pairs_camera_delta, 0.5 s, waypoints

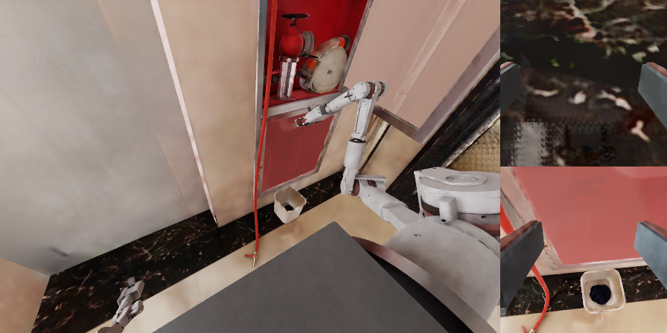R 243 -200 780, -28 9 96, 92 -25 29, 67. L -637 635 926, -36 8 93, 88 -29 37, 78. Base. Head -29 41. Camera 1220, 0 -75 -66

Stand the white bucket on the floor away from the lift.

R: position x=-27 y=+84 z=+134 rotation rx=-3.0 ry=-4.6 rz=-4.5 grip=+2 | L: position x=+0 y=+0 z=+0 | base forward=+0 left=+0 turn_left=+0.0 | head pan=+0.1 tilt=+0.1
